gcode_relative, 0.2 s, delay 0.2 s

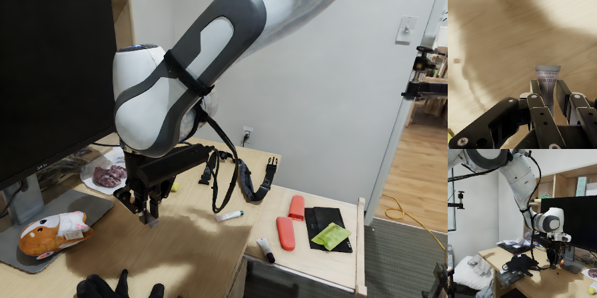R 674 25 82, 1 1 -100, 15 99 1, 23. Camera 267 376 519, 48 -74 -46, -83 -56 5

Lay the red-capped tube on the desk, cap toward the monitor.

G91 G1 X0.8 Y1.3 Z-21.1 A-0.1 B0.1 C1.5 S0.2
